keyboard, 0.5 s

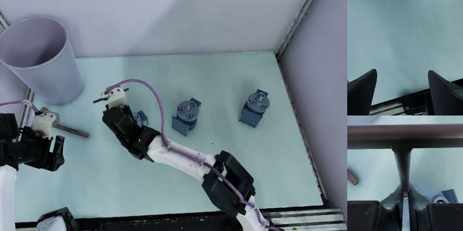R -180 762 419, -41 38 83, 90 1 44, 7. L -365 750 255, 14 87 47, 96 0 -29, 70. Camera 926, 2 88 47, 100 -2 0

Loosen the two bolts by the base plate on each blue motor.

R> x7
